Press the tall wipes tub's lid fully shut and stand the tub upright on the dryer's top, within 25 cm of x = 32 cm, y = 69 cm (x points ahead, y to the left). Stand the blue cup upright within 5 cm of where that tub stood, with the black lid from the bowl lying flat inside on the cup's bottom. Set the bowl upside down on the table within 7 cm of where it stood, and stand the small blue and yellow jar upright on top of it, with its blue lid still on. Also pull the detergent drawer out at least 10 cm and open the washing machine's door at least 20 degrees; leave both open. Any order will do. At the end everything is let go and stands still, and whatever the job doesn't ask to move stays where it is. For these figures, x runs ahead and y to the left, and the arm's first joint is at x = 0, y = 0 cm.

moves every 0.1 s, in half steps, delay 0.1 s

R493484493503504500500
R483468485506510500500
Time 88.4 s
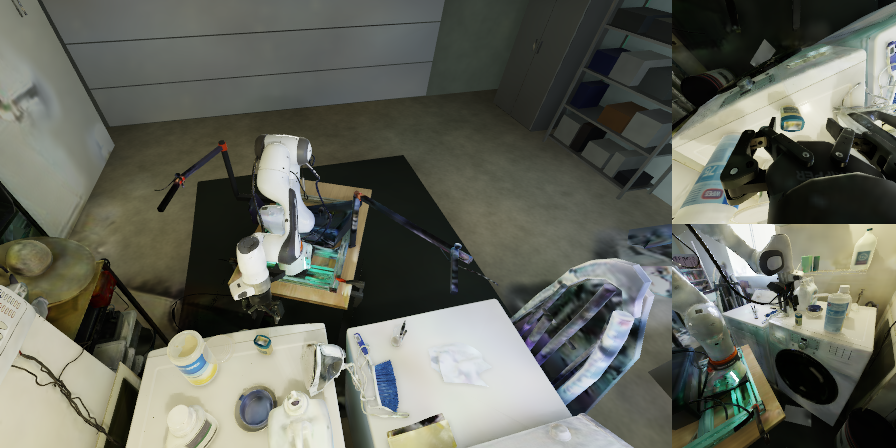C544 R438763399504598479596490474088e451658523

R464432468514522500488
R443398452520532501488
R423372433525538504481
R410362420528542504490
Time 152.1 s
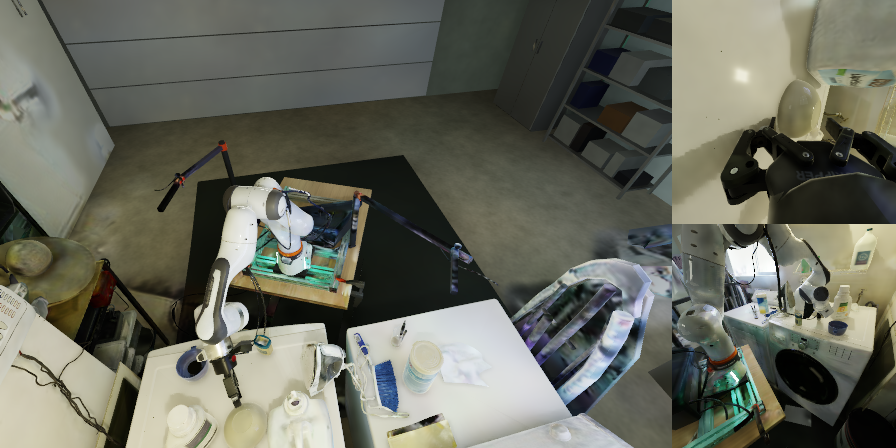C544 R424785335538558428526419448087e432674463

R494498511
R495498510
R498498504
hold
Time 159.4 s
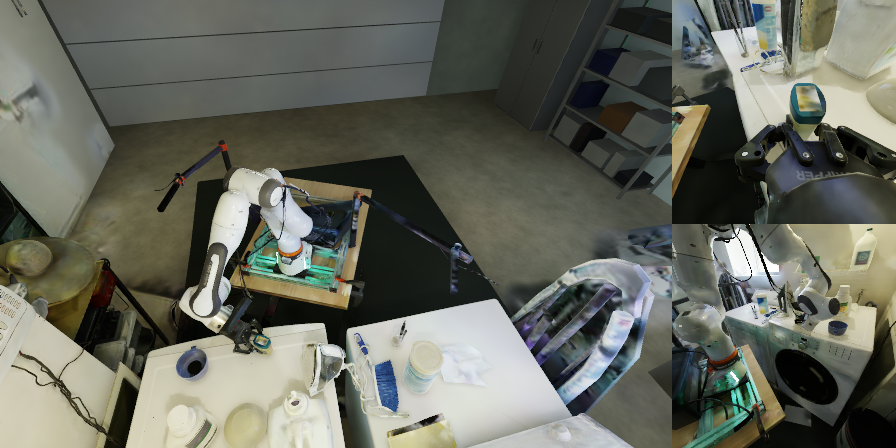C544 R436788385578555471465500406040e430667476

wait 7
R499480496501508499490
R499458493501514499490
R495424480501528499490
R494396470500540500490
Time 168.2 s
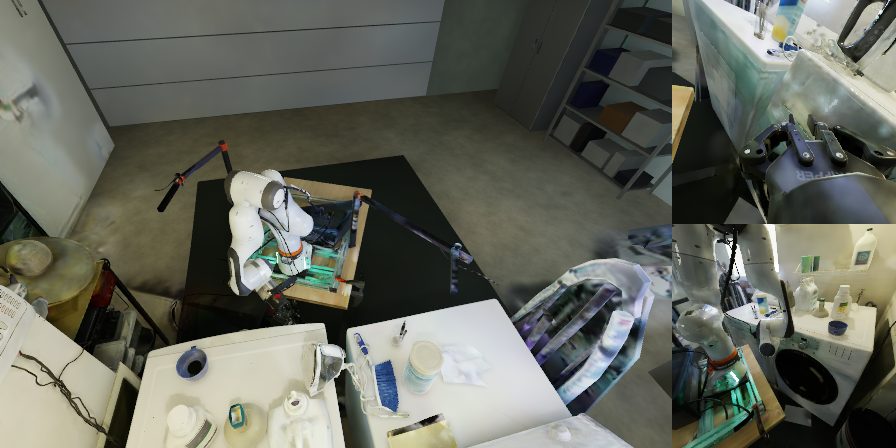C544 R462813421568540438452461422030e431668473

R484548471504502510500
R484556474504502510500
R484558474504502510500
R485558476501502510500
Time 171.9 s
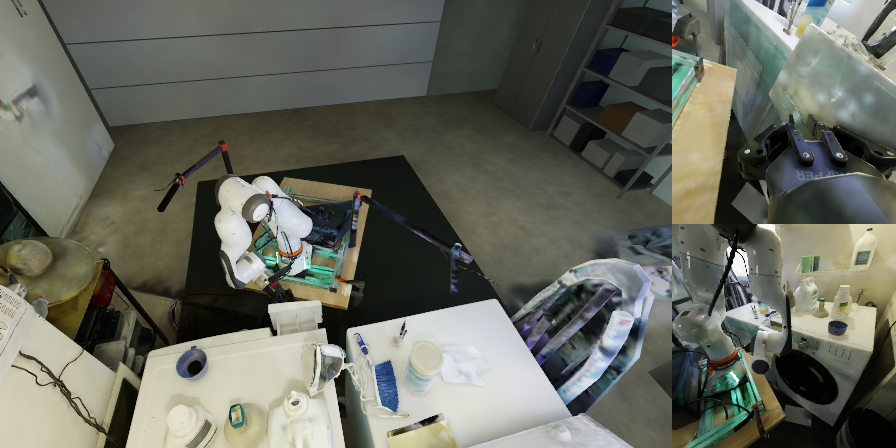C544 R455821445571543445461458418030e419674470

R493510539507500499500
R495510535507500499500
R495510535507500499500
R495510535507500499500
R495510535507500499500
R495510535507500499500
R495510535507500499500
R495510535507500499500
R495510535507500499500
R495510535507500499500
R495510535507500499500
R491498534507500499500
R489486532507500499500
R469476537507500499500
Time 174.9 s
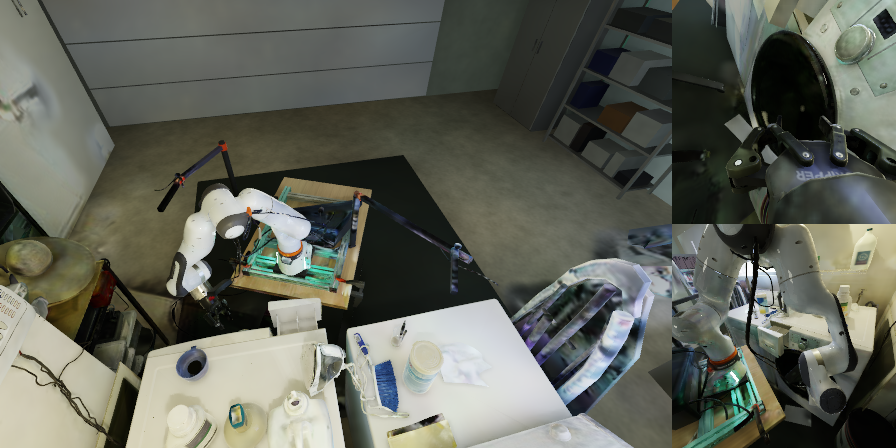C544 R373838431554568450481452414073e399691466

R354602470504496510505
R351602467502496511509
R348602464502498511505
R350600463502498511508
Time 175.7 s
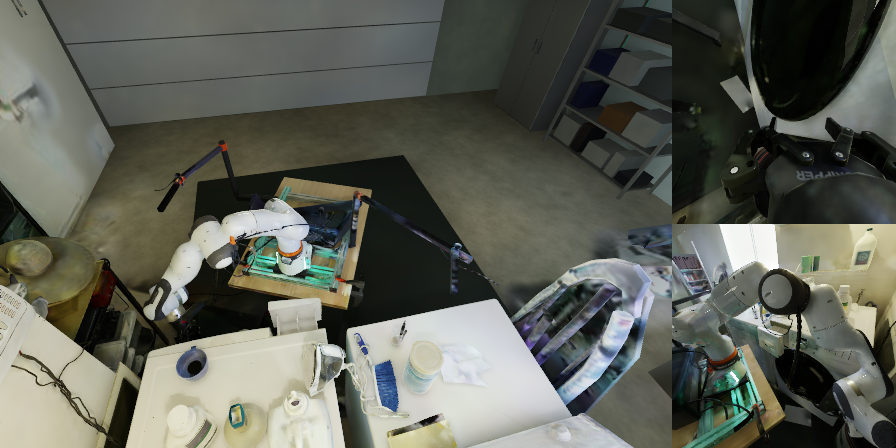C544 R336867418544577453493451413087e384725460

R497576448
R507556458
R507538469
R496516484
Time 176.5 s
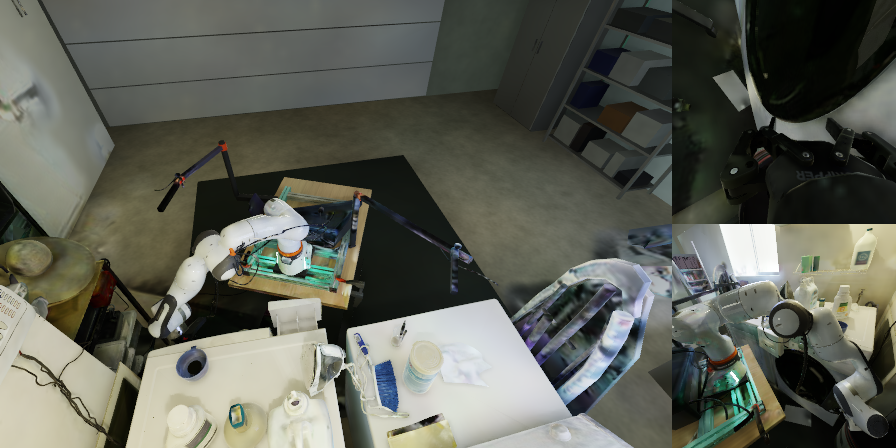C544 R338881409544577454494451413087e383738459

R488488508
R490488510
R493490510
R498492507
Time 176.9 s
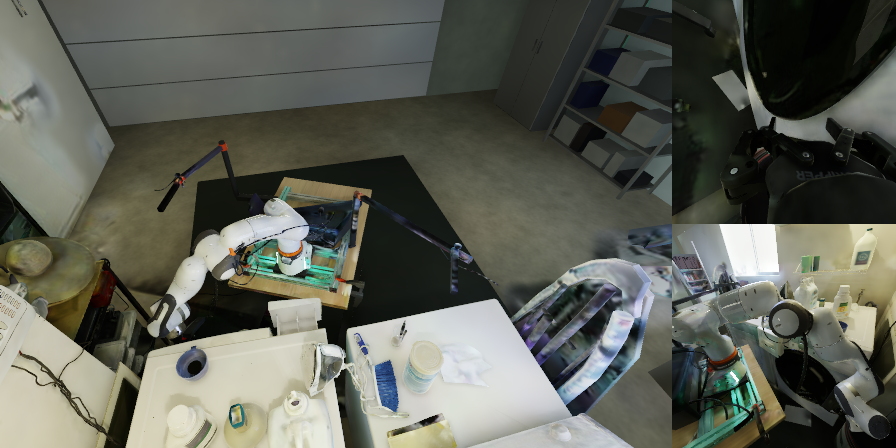C544 R336880409543577453492452413087e383738459

R504492504
R508494503
R507496502
R504496502
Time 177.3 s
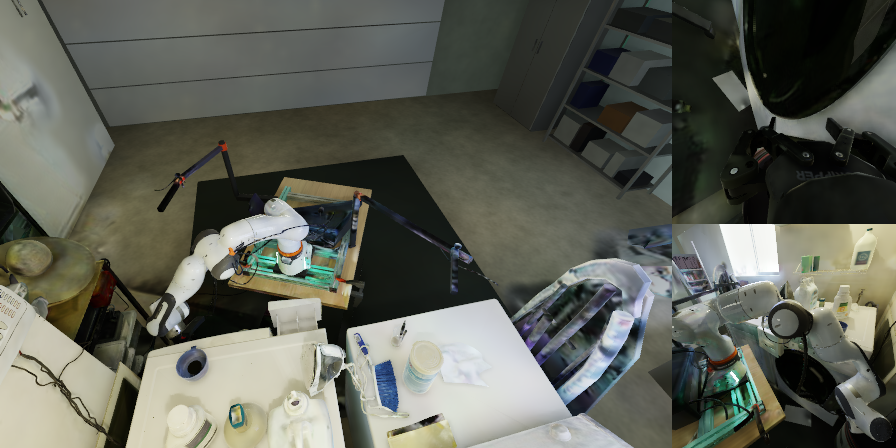C544 R336880409545577454492452413087e383738460

R503496500
hold
hold
hold
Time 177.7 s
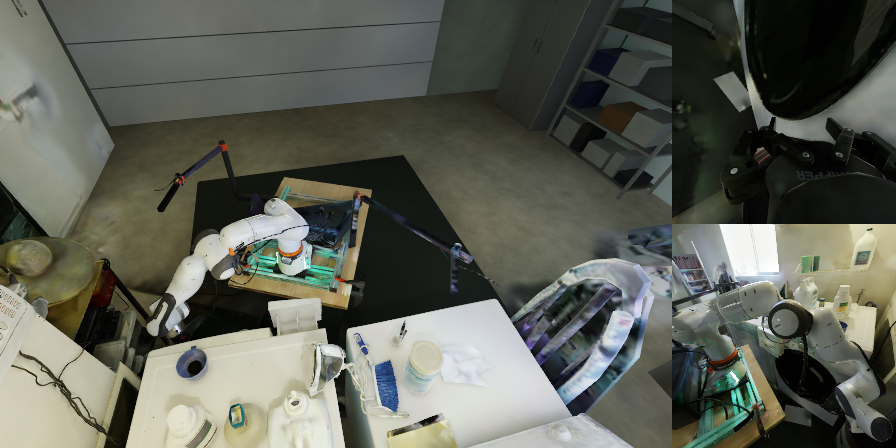C544 R336879409545577454492452413087e383738459

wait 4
R506500489
R509502478
R512502466
R514504459
R508504465
R501506477
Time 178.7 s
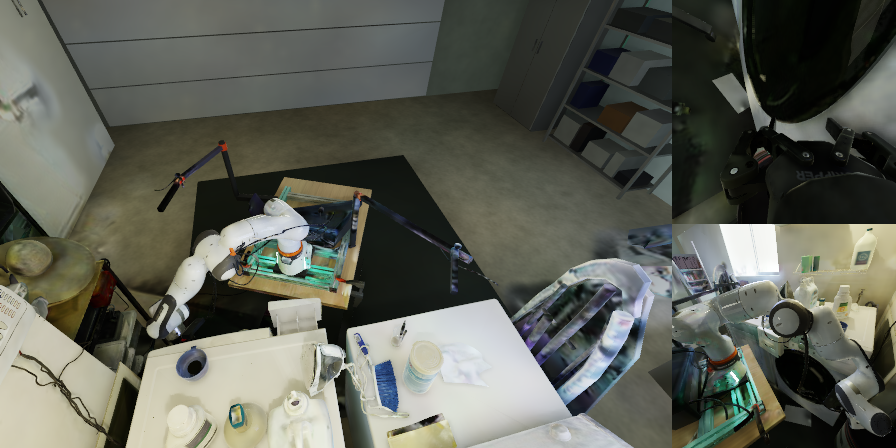C544 R339879405546576455492453412087e384738458

R503510489
R510514493
R520518495
R528522498
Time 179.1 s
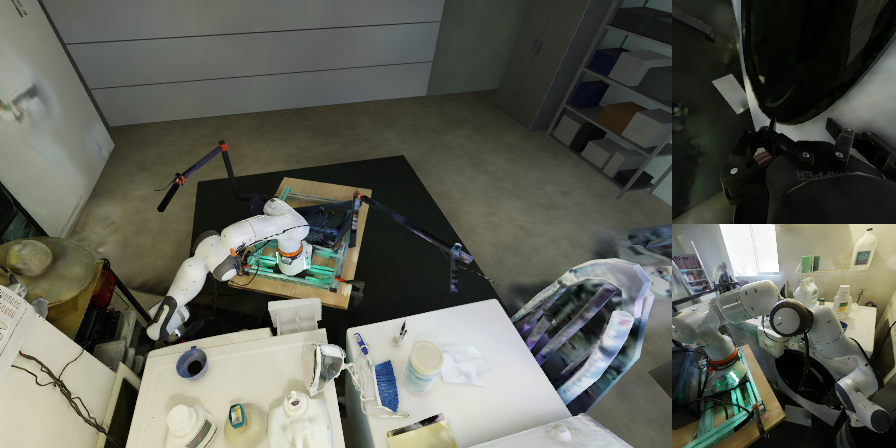C544 R340879405546576455492453412087e384738458

R534524498
R537522498497502506500
R535520497496502507500
R537518495496500507500
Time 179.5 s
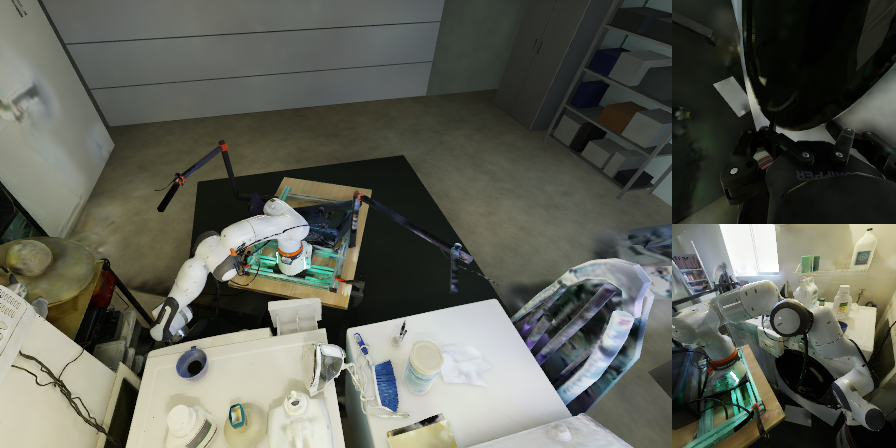C544 R343881406547576455491454412087e384738457

R530514494497500506500
R523508492497500506500
R511504503496502507500
R504502516496502507500
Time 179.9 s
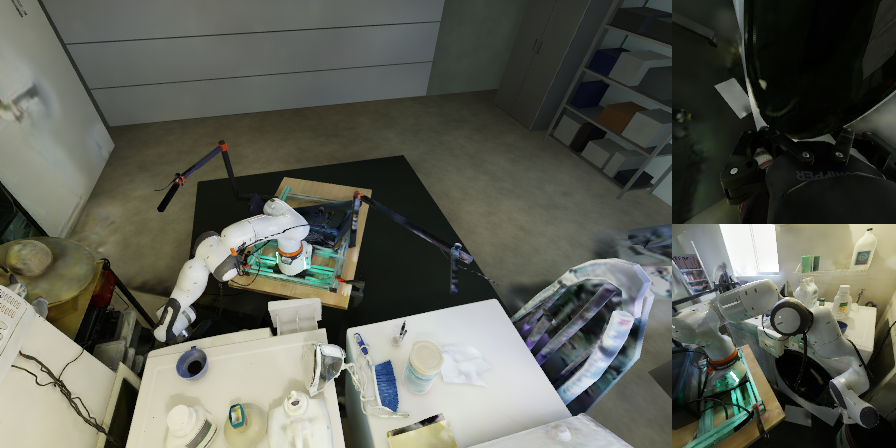C544 R347883407547577456492454411087e385737457

R498502532496502507500
R494502549494502505500
R491502580494502505500
R490502603494502505500
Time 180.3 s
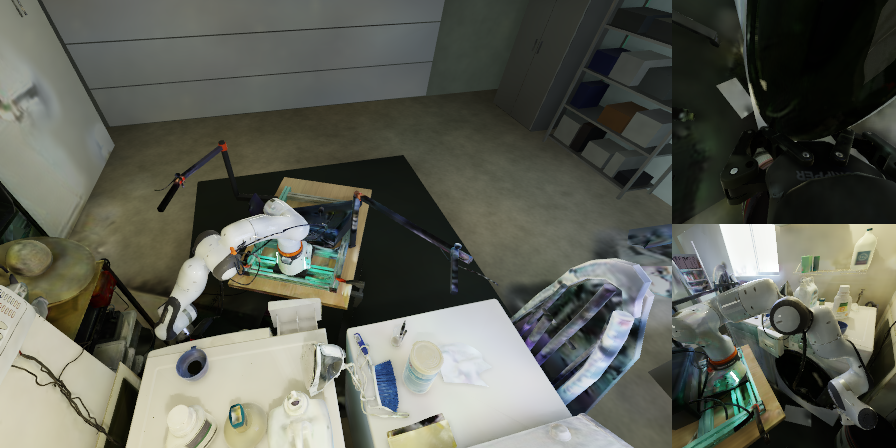C544 R346883412547577456492454412087e384736458

R491500619496502504500
R493498624496502504500
R500496608496502504500
R506492591494500503500
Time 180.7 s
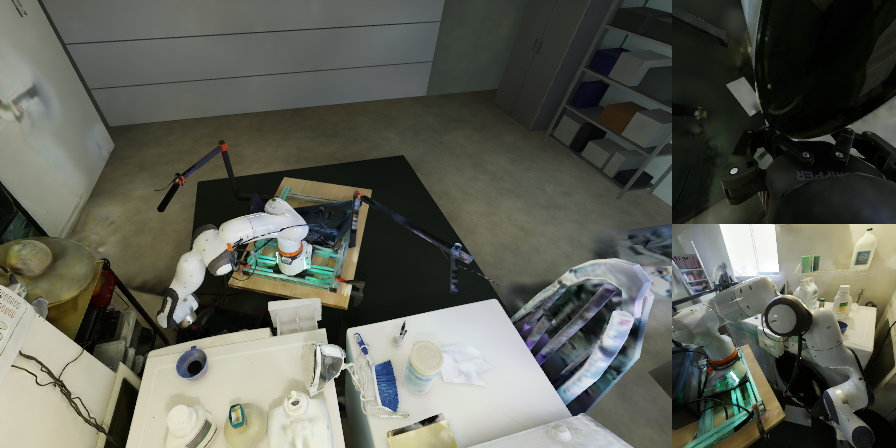C544 R344884429545577456491454411087e380734463

R509492574494500503500
R511490567494498503500
R513492581496498504500
R515492598496498504500
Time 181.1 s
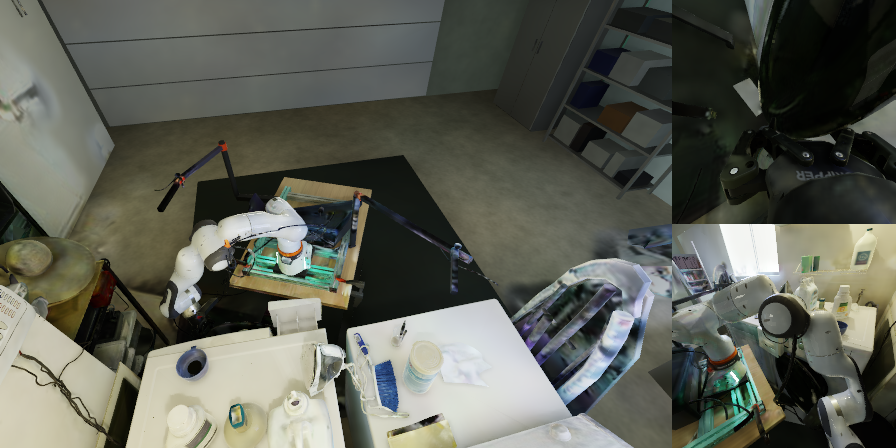C544 R345884441545577455491454412087e378732467

R517492605
R518492607
R516490587
R514490564
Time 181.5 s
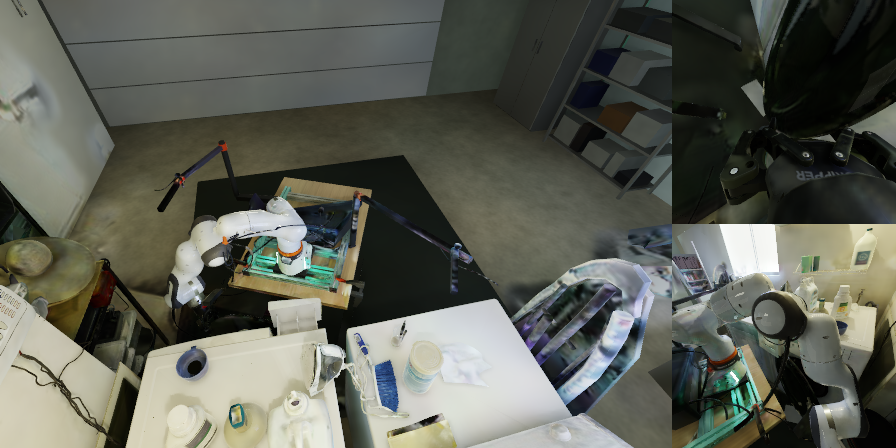C544 R347884454545577455491454412087e376730471

R507490534496498504500
R505492514497496503500
R503492503497496503500
R501494501497496503500
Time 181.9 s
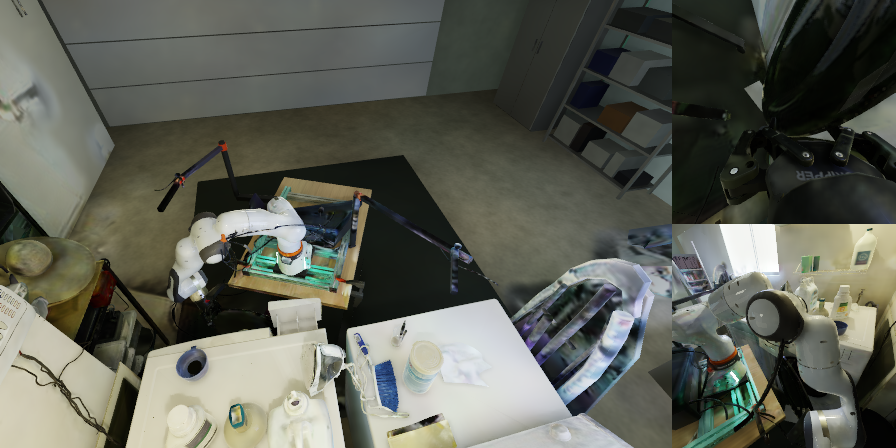C544 R348884460545577454490453412087e374729473

R493478507
R484462515
R474430519
R467402520
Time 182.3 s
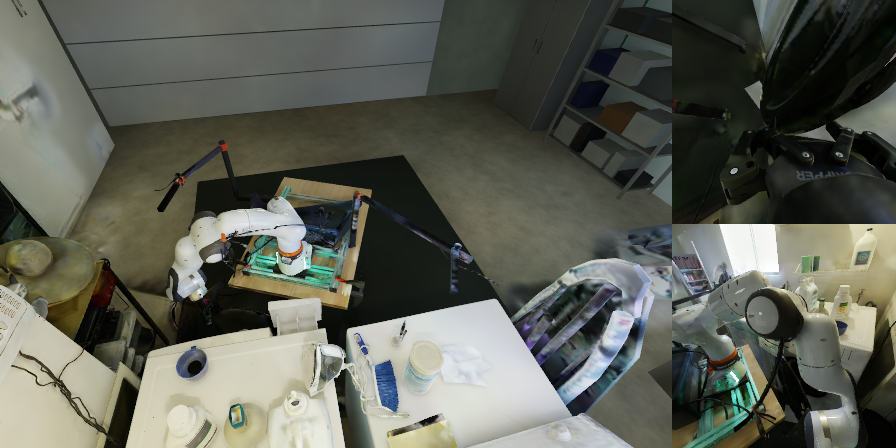C544 R347881460545577455492453412087e375727474

R476384509
R487376498
R500394492
R509418492
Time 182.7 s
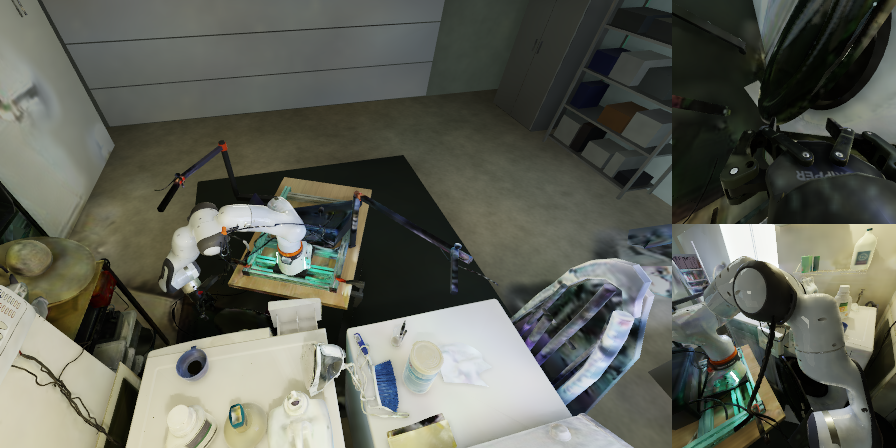C544 R342864462545576454493451413087e377716475

R511452495
R513478499
R510494502
R504500504
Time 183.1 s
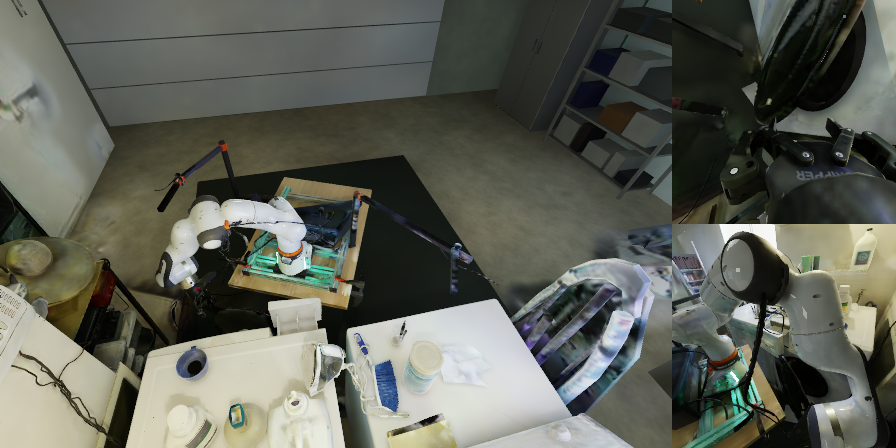C544 R343858460545576453493451413087e379709476

R501502504
R497500503
R497500503
hold
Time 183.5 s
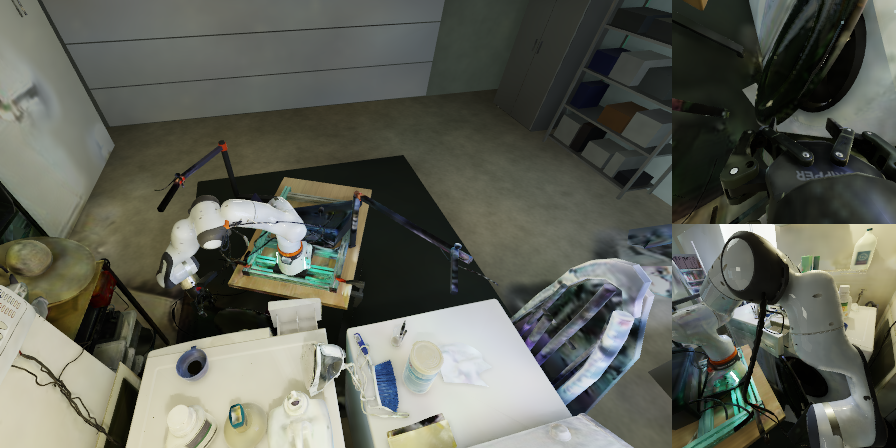C544 R344858461545576454492452413087e379709475

hold
hold
hold
hold
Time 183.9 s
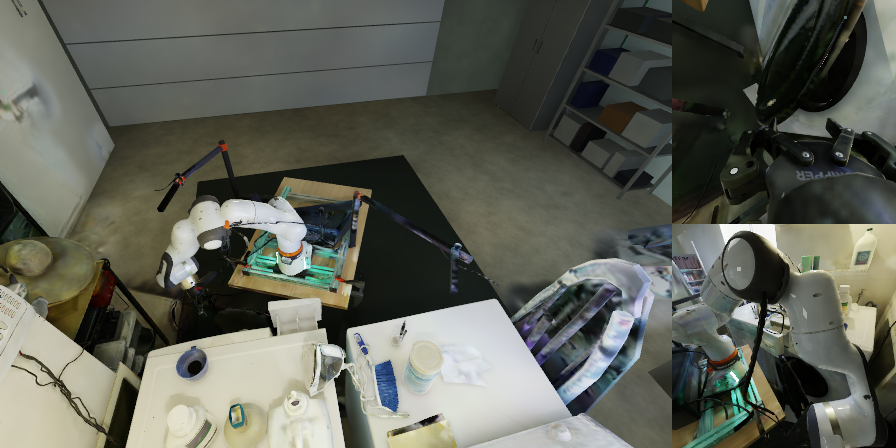C544 R344858461545577454492452413087e379709475

hold
hold
hold
hold
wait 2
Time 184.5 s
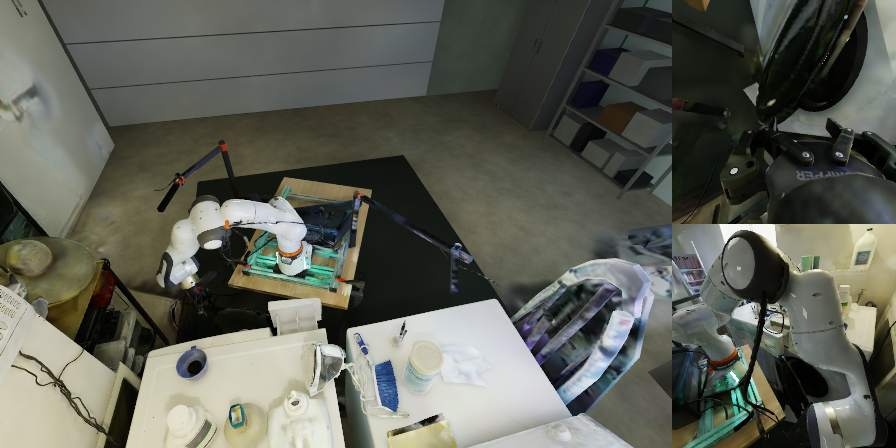C544 R344858461545577454492452412087e380708475

hold
hold
hold
hold
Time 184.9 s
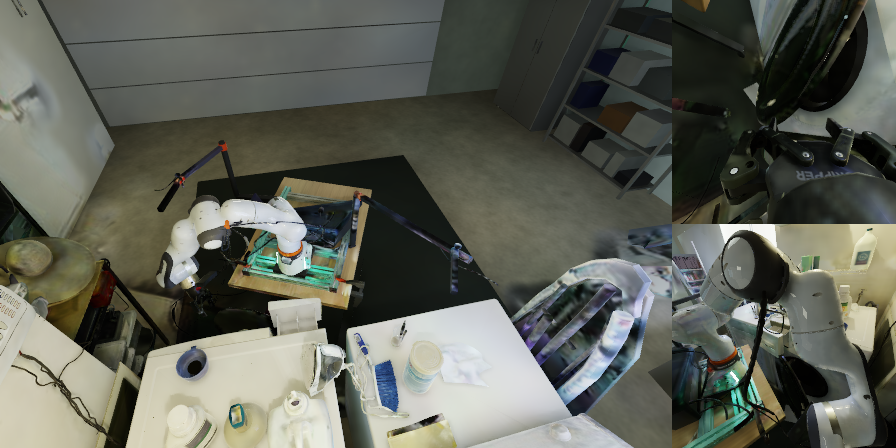C544 R344858461545577454492452412087e380708475

hold
hold
hold
hold
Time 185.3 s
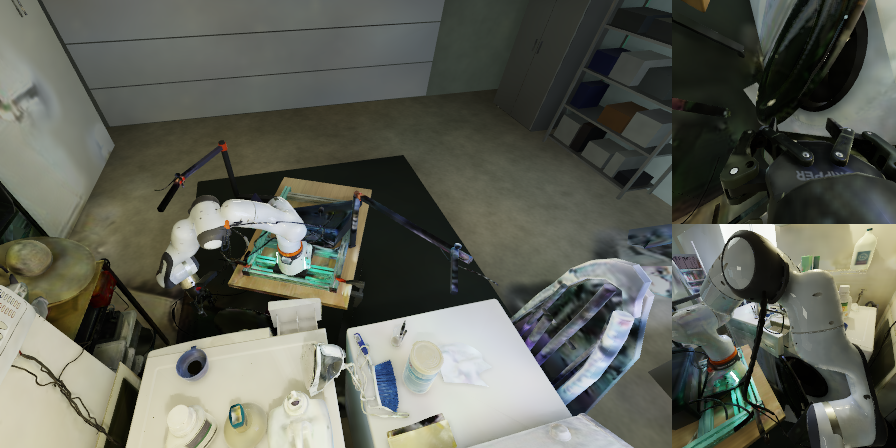C544 R344858461545577454492452412087e380708475

done
